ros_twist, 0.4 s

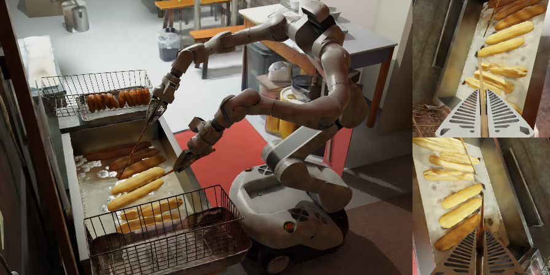R 730 -143 120, 60 19 -78, 79 -29 54, 12. L 714 258 134, 60 -17 -79, -79 -29 -54, 12. Base. Camera 1060 1521 1173, -28 -77 -56, -94 34 0

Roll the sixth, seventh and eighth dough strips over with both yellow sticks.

right_twist: {linear: {x: 0.063, y: -0.116, z: -0.022}, angular: {x: 0.49, y: -0.41, z: -0.72}}
right_gripper: {position: 0.000}
left_twist: {linear: {x: 0.080, y: 0.078, z: -0.032}, angular: {x: -0.39, y: -0.46, z: 0.58}}
left_gripper: {position: 0.000}
cmd_vel: {linear: {x: 0.000, y: 0.000}, angular: {z: 0.000}}
